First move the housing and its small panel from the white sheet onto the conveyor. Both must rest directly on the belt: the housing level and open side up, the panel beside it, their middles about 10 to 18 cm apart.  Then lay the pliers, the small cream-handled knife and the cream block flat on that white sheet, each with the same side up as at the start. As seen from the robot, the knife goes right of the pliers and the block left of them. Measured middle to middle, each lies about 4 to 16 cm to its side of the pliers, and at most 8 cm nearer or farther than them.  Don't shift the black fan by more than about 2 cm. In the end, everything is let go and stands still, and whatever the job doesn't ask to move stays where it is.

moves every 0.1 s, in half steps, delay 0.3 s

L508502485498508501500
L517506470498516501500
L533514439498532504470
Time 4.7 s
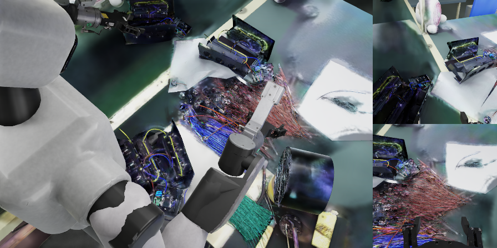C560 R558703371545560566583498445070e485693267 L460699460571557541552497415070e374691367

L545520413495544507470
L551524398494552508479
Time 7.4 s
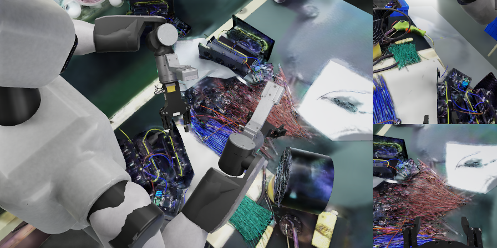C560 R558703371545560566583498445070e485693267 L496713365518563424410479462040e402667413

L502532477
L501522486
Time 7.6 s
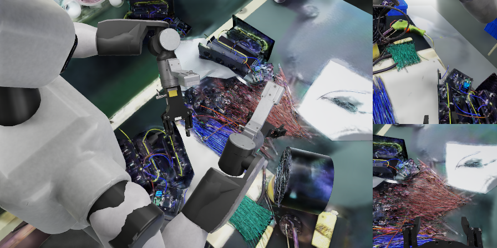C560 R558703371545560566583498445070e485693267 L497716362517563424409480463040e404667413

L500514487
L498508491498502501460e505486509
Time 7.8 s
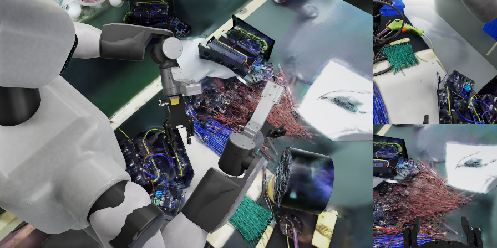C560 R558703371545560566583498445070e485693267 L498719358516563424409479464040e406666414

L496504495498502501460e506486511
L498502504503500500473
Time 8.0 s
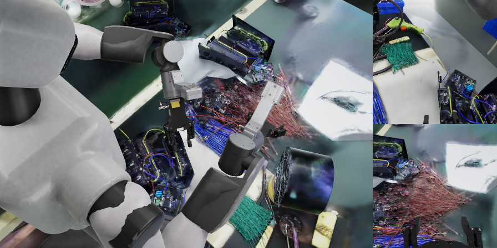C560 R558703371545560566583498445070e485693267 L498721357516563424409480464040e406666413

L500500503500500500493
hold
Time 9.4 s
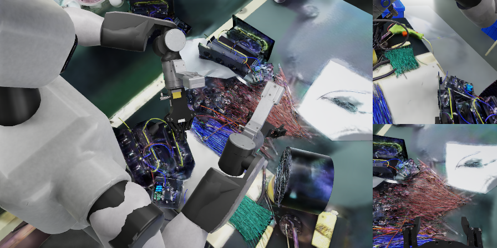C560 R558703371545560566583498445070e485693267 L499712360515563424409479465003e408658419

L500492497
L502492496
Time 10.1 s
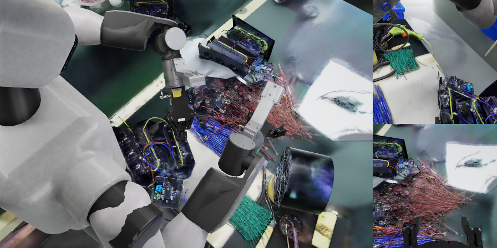C560 R558703371545560566583498445070e485693267 L499711360515563424409479465003e408657419

L503498500500498500498e496504498
L508492506500494497498e491512495
L516488516499488496498e482522491
L521482529496480495498e474532485
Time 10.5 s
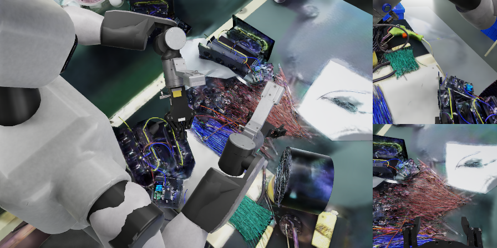C560 R558703371545560566583498445070e485693267 L499710360515563424409479465003e408658419

L524478545496474495498e468538480
L523478562496470495498e461544475
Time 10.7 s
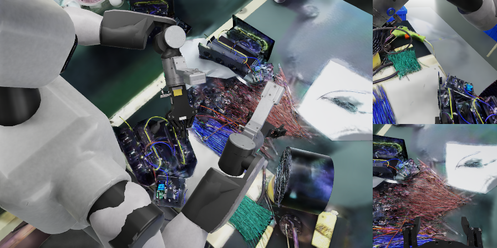C560 R558703371545560566583498445070e485693267 L500709361518563424410480462003e407659418

L517482580496464495498e457546470
L508486595496460498498e452544467
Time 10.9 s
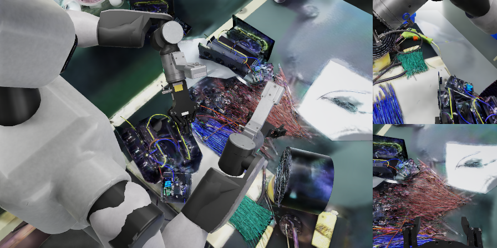C560 R558703371545560566583498445070e485693267 L503707364524562425412481456003e405662417

L496494605496458501498e451540466
L485500611497456503498e451536466
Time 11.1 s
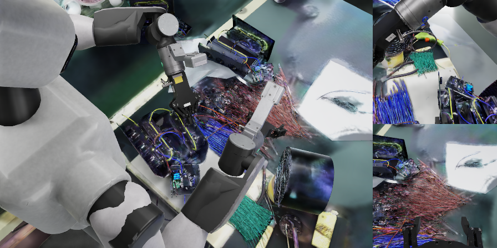C560 R558703371545560566583498445070e485693267 L505705371533561428417483447003e401666414

L471506612499456506498e451532466
L463510603499460506498e455526467
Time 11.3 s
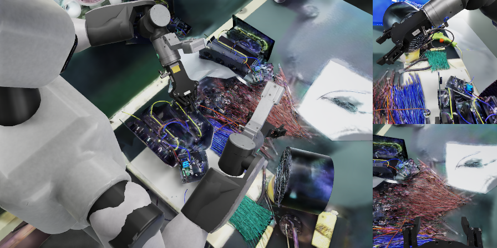C560 R558703371545560566583498445070e485693267 L506703381543560433425483436003e396670411

L462510589499466506498e461520472
L465512568499474506498e471514480
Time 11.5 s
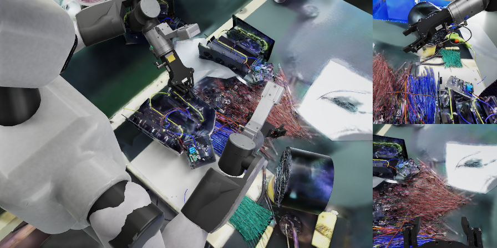C560 R558703371545560566583498445070e485693267 L504703393552561440436482425003e392673408

L476508540498484504498e481508487
L489506515498494501498e492504494
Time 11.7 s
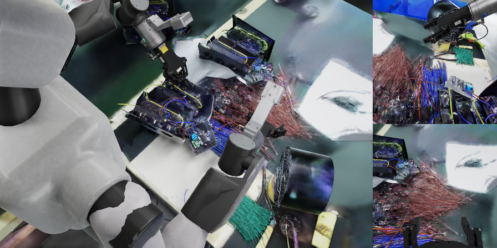C560 R558703371545560566583498445070e485693267 L501704403559562448447481417003e388676405

L495504504
L498504501
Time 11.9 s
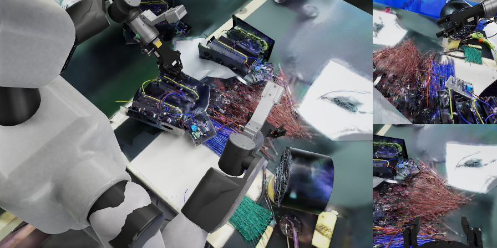C560 R558703371545560566583498445070e485693267 L498705409562563453454480413003e385677404

L498504501
L497504503
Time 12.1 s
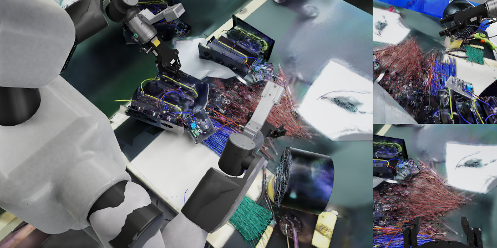C560 R558703371545560566583498445070e485693267 L497705410562563453455479413003e385677403

L498504501
hold
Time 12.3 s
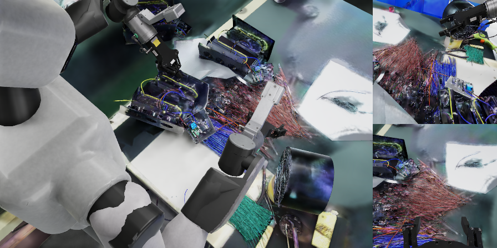C560 R558703371545560566583498445070e485693267 L497705410562563453455479413003e384677403

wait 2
L488502510501492502498
L478502521501486502498
L454504538500472500498
L435504554499462498498e412490472
L410508570500452500498e393488456
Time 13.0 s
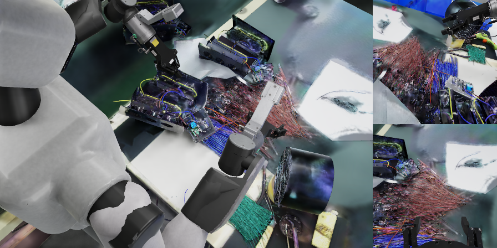C560 R558703371545560566583498445070e485693267 L496706411563563456459479411003e383678402

L393510578503448503498
L388506575500450503498
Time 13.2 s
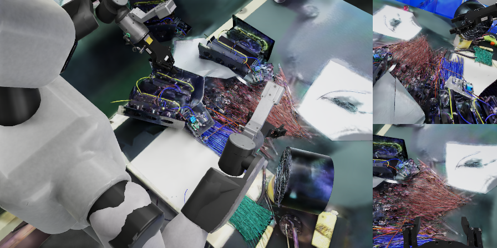C560 R558703371545560566583498445070e485693267 L491705416569562463469479407003e377678399

L387502570498452501498
L385498572500456500498
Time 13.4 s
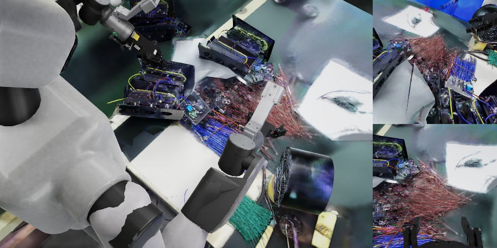C560 R558703371545560566583498445070e485693267 L482706424574563476486480403003e367677395

L386498569500458500498
L384500570500462500498
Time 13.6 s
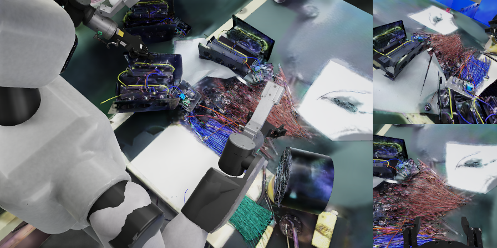C560 R558703371545560566583498445070e485693267 L471706432577563489503479402003e359677387

L386502569500466500498
L384506567500468500498
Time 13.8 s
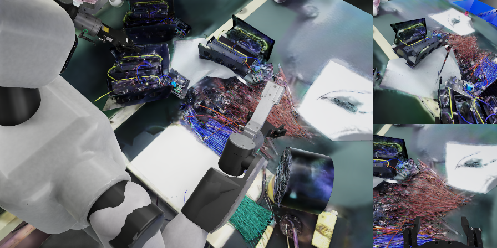C560 R558703371545560566583498445070e485693267 L460706439577563501518479404003e354677380

L384510567500470500498
L398520559500474500498
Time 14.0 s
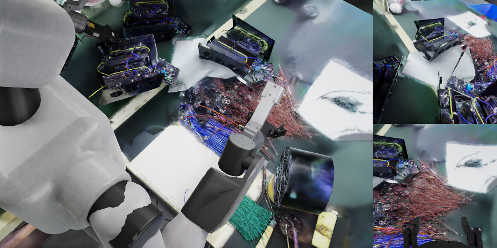C560 R558703371545560566583498445070e485693267 L448706446577563511530479407003e351676374

L410528551500478500498
L437540534499486498498
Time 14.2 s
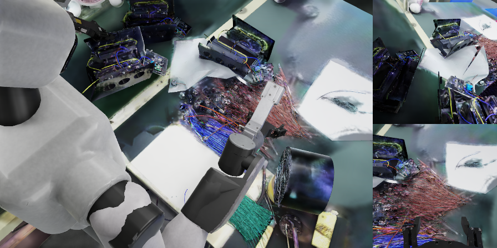C560 R558703371545560566583498445070e485693267 L437707453575563519540480411003e348676370

L458548524500490500498
L472554516500492503498
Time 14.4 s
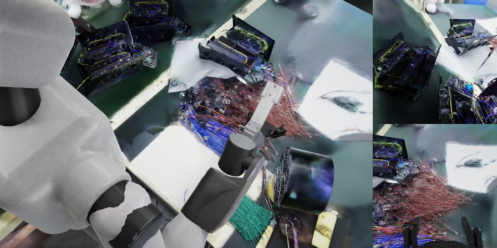C560 R558703371545560566583498445070e485693267 L427709459573563526548480415003e347675367

L481554511498494504498
L496538501
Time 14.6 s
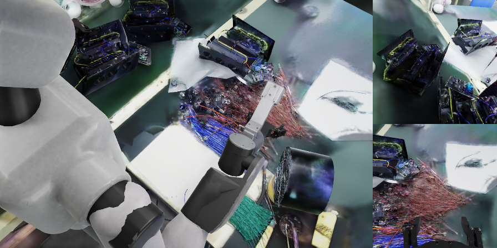C560 R558703371545560566583498445070e485693267 L422712462573562528550479416003e347675366

L501528502
L504516502
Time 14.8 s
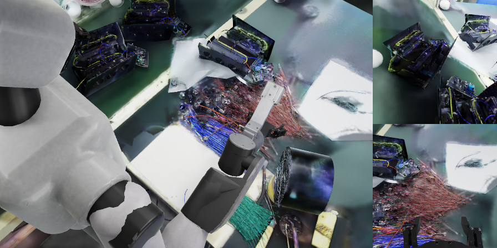C560 R558703371545560566583498445070e485693267 L419718463571563530553480418003e348676365

L504512502
L506506501502500499528
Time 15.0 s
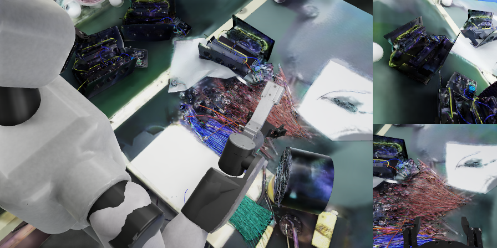C560 R558703371545560566583498445070e485693267 L418721463571564530554479418003e348676365

L504504499502500499528
L502504499500500500522
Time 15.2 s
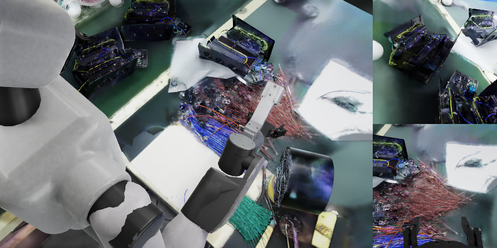C560 R558703371545560566583498445070e485693267 L418723464571564531554479418003e349677365

L502502499498500501505
hold
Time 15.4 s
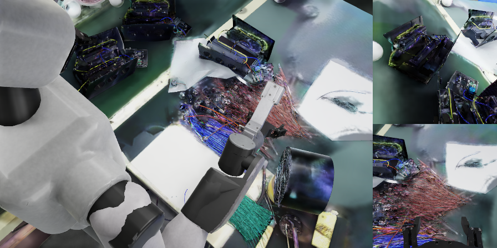C560 R558703371545560566583498445070e485693267 L419723464571563531554479418016e349677365

hold
hold
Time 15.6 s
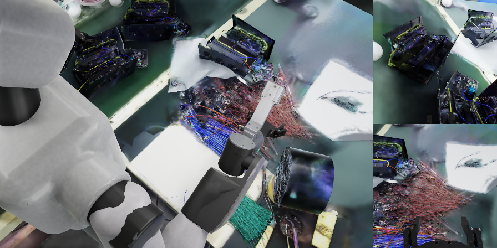C560 R558703371545560566583498445070e485693267 L419723464571563531554479418029e349677365

hold
hold
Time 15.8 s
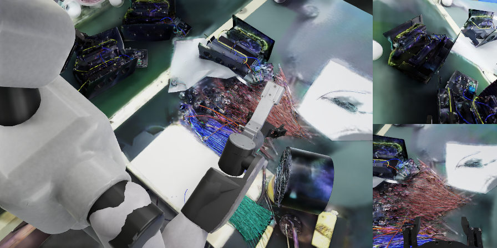C560 R558703371545560566583498445070e485693267 L419723463571563531554479418029e349677365

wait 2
R497514490 L496494501
R491528479 L493488501
R482558453492504509460 L483470498
R476578434484506516460 L475458495
R478572433478508521465 L464446494
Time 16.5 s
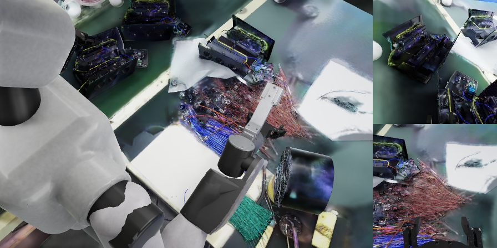C560 R558704370545560566583498445070e484693266 L419722464571563531554479418029e349677365

R480558441474506522484 L458444493
R488532461478504518494 L464456494
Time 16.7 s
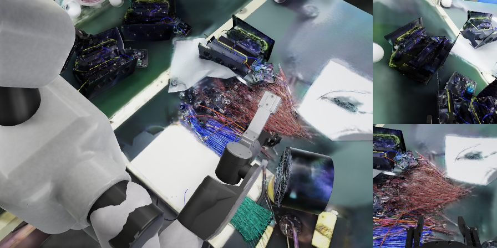C560 R556710365544563563583499444049e481693262 L418719463571563530554479418029e348676365

R495518473483504514500 L472470495
R498524463477504514500e624448436 L485486497
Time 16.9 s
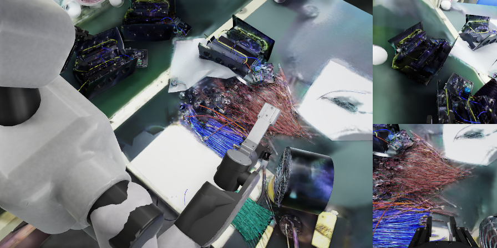C560 R553718358540572556581500442027e480692260 L414714463572563530553479418029e346674364

R494528455473504515500e614446452 L492496499
R493530448468504518500e608446468
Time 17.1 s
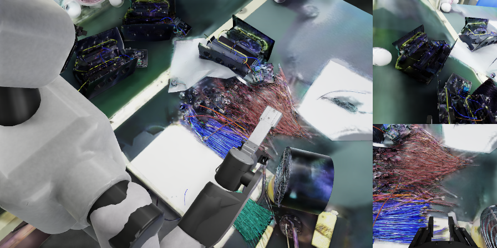C560 R552720356537577553580503440024e485691258 L411709462571563531554479418029e344672363

R494530445467504520500e597452485
R497526446465506521500e581460500
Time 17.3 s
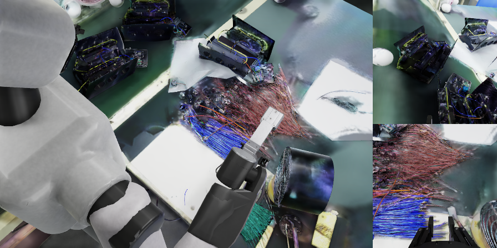C560 R551722354533581548579504439024e494687253 L410708462571563531554479418029e343672363

R496524449467506520500
R500514466477504514500
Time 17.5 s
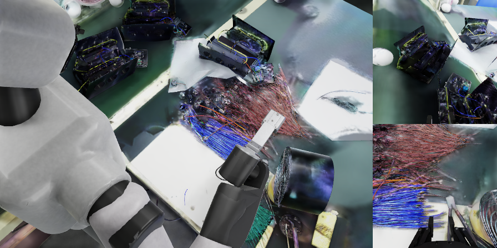C560 R549725349528587540578504437024e503683251 L410708462571563531554479418029e343672363

R502508477485504510500e557458497
R503504487491502505500e545462491
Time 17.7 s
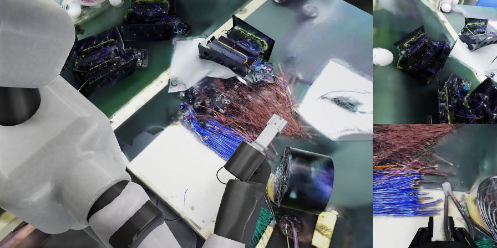C560 R548728344521594528576503435024e510679251 L410708462571563531554479418029e343672363

R511500491
hold
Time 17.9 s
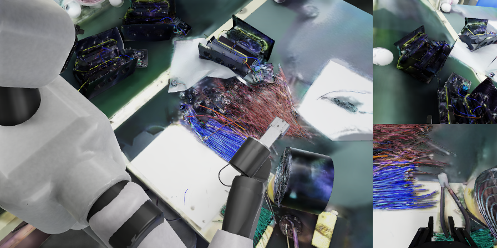C560 R547730341516596522575503434024e514677252 L410708462571563531554479418029e343672363

hold
hold
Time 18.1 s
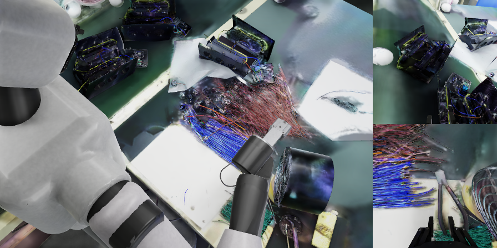C560 R548730340515597519575501434024e518674251 L410708462571563531554479418029e343672363

hold
R504512505
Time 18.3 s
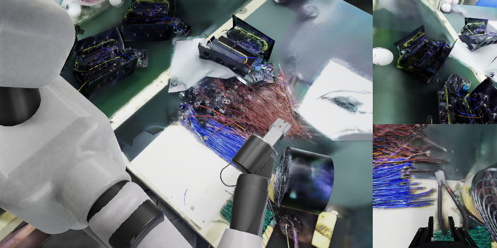C560 R548730340515597519575501434024e518674251 L410708462571563531554479418029e343672363

R508524509
R510542518e510500512
R514554523e517496517
R516548513
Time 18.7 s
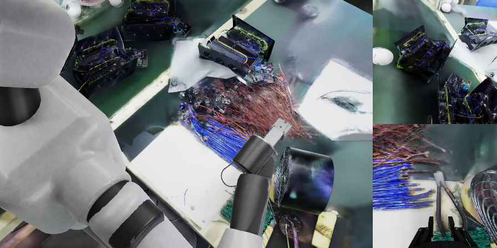C560 R549731340516597518575500434024e518674252 L410708462571563531554479418029e343672363

R509536508
R501524507e518484500
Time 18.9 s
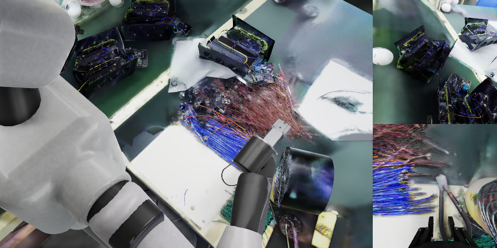C560 R550736342515597519575501434024e519674253 L410708462571563531554479418029e343672363

R498516504e527472495
R502508496499498498476
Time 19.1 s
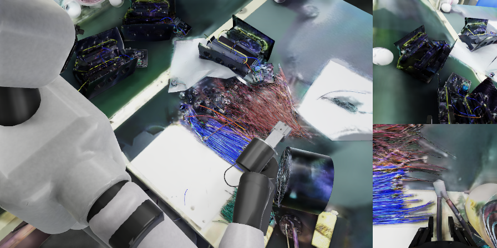C560 R551740343516597518575500434024e520674254 L410708462571563531554479418029e343672363

R501508494499498498476
R499506496497500500487
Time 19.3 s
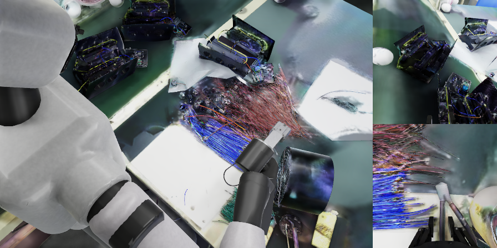C560 R551742345515597520575502434024e521673255 L410708462571563531554479418029e343672363

R499504496498500501491
R500504497500500500491
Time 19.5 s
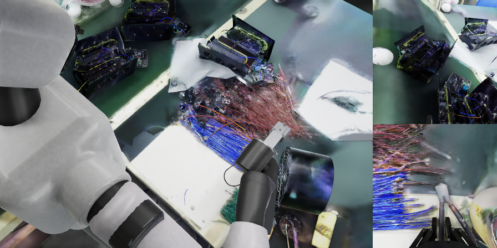C560 R551742344516597520575501434011e523671255 L410708462571563531554479418029e343672363

R499504498500500500491
R497496497
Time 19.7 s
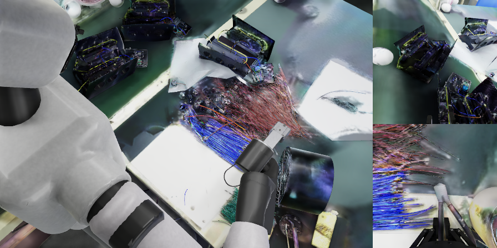C560 R552743344516597519575501434010e523671254 L410708462571563531554479418029e343672363

R499490496
R499470498e527468495
